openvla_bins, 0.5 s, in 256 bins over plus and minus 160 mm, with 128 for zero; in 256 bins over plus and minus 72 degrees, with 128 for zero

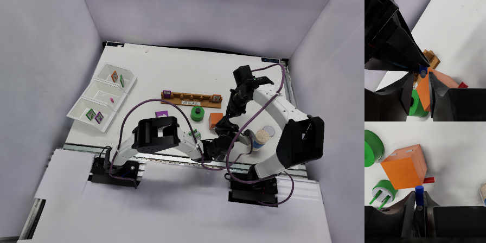R 213 -34 895, -13 23 96, 95 31 5, 11. L 202 -7 880, 48 -74 47, 50 67 54, 24. Camera 891, 2 -47 -88

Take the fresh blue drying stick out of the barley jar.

128 128 128 128 128 128 0 129 126 129 128 128 128 72
